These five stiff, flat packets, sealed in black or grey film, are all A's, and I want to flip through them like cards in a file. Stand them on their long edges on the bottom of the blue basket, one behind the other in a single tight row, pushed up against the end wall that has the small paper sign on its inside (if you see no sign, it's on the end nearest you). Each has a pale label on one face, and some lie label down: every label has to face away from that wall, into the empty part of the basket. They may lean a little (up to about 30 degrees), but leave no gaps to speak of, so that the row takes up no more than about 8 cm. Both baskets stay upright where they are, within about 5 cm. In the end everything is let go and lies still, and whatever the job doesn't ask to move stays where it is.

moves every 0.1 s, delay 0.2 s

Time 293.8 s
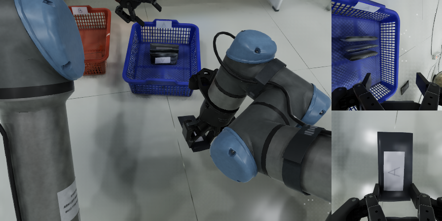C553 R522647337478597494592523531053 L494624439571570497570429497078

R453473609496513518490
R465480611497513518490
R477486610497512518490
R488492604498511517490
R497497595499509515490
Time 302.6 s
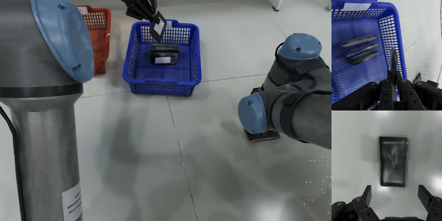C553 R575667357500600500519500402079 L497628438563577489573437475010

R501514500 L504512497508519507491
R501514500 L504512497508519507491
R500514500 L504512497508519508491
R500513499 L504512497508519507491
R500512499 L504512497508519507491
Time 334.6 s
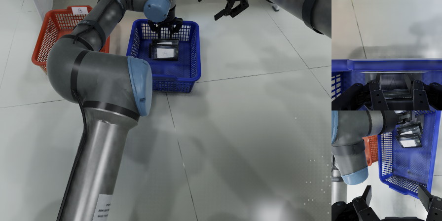C553 R533610427429571503571571497078 L504669474501598522600500495044

L501502501
L501502500
hold
hold
hold
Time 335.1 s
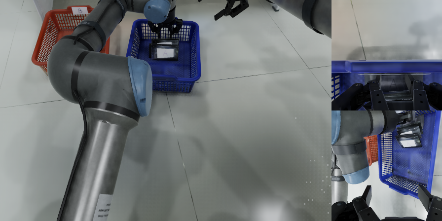C553 R533610427429571503571571497078 L504670474501598522600500495044

hold
L500498498
L500497496
L500495495
L500494495
L501493495
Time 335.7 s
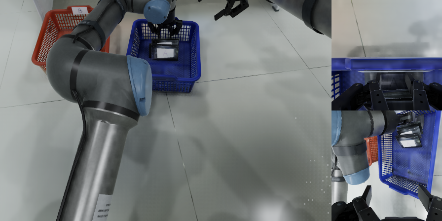C553 R533610427429571503571571497078 L503670473501598522600501495044

L501494495
L501494495
L500494494
L500494494
L500494494
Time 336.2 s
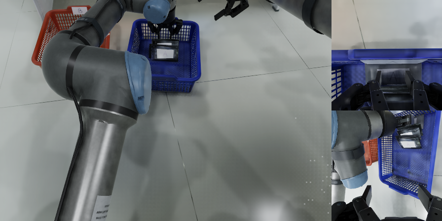C553 R533610427429571503571571497078 L503668471501598522600500495044

L500495494
L500495494
L501497496
L501497497
L501497497
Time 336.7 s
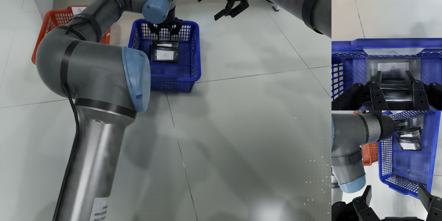C553 R533610427429571503571571497078 L503667468501598522600500495044

L500497496
L500497496
L500497496
L500497496
L500497497
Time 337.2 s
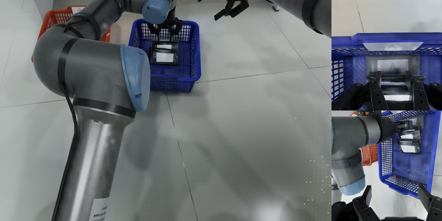C553 R533610427429571503571571497078 L503666467501598522600500495044

L500498497
L501498498
L501498497
L501497498
L500497497
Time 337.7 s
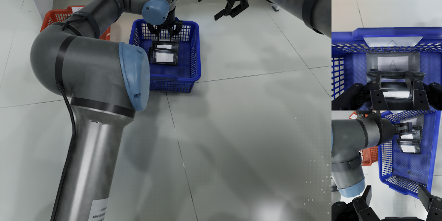C553 R533610427429571503571571497078 L503666465501598522600500495044

L500498498
L500498497
L500498497
L500498497
L500498498
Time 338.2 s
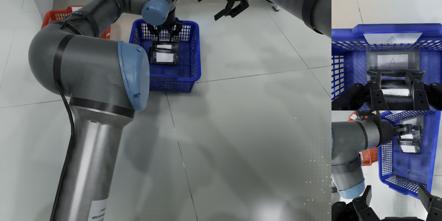C553 R533610427429571503571571497078 L503666464501598522600500495044

L501498499
L501498499
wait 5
R499502501502499499500
R496509501506496498500
R492519501511491495500
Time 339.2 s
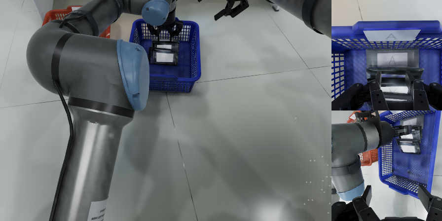C553 R533610427429571503571571497078 L503665463501598522600500495044

R488529500517487492500
R484536500522483490500
R481542500526480488500
R480541500528477486500
R479542499530475484500
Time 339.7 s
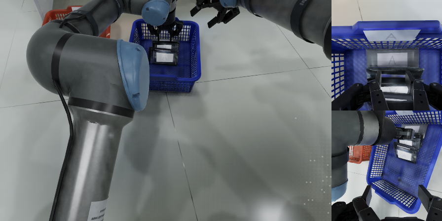C553 R528621428436576508575560525078 L503665463501598522600500495044

R480540497531474484500
R480538496532473483500
R482534495531474483500
R483529494530475482500
R486523492528477483500
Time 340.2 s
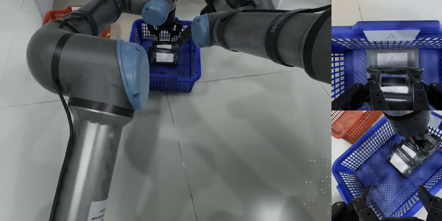C553 R519640427450583524565517574078 L503665463501598522600500495044

R488518491525480484500
R491513492521483486500
R493509493517486488500
R495505494513489491500
R497502495508493495500
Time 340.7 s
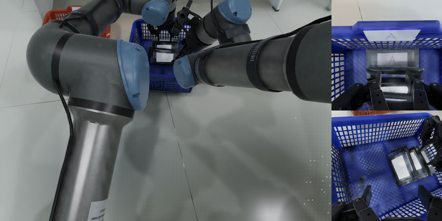C553 R513650423459581543535471589078 L503665463501598522600500495044

R499500498504497498500
hold
hold
hold
hold
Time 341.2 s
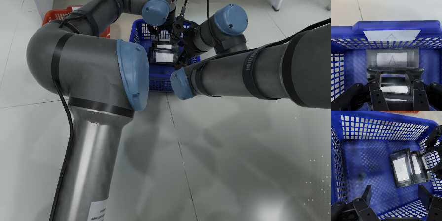C553 R512651422461579547526460588078 L503665463501598522600500495044

R498502502500500500460
R496506504500500500460
R494510506500500500460
R494513507500500500460
R494513508500500500460
